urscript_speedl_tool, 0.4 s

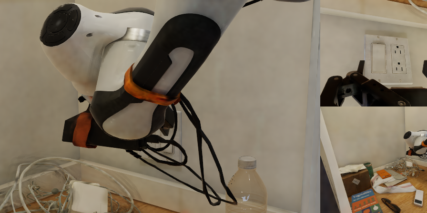R -29 249 954, 31 62 72, -92 1 38, 88. Camera 428, 0 21 98, 100 0 0

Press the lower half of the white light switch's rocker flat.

speedl(in_tool([-0.002, 0.001, 0.000, 0.00, 0.00, 0.00]), a=5)
rq_move(0)
